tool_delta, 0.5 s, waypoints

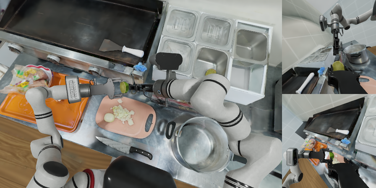R -11 569 251, -52 77 38, 85 44 28, 57. L -75 613 266, 97 19 17, 7 45 -89, 49. Camera 901, 0 93 36, 100 0 0

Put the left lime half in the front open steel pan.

R499496502502499499501 L501500512499501501494
